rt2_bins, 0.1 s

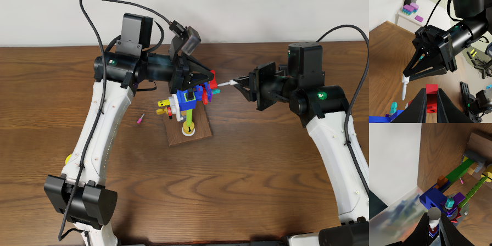R 415 -107 299, 51 61 -60, -68 -15 -72, 11. L 394 -23 374, 0 -96 -28, -90 -12 41, 10. Camera 50 42 932, 38 -1 -93, -3 -100 0

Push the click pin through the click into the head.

0 128 128 128 128 128 128 255 130 129 127 130 127 130 255
